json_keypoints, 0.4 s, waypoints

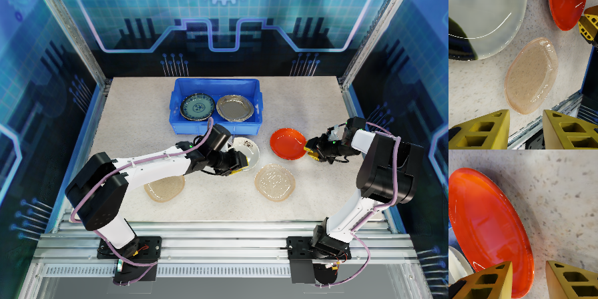R 353 -328 30, 36 53 -77, -42 -64 -64, 28. L 243 -61 108, 13 -70 -70, 10 -69 71, 28. Camera -113 0 846, 50 0 -87, 0 -100 0
{"right": {"points": [309.4, -391.5, 121.9, 363.1, -313.1, 45.0, 343.2, -343.7, 14.5]}, "left": {"points": [227.9, 23.6, 192.1, 245.5, -77.1, 124.9, 240.5, -44.0, 90.9]}}

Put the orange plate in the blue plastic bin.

{"right": {"points": [320.5, -378.5, 117.3, 363.9, -305.8, 31.7, 355.9, -318.9, 18.9]}, "left": {"points": [188.9, 1.0, 169.6, 204.3, -98.9, 100.6, 200.7, -64.8, 67.0]}}
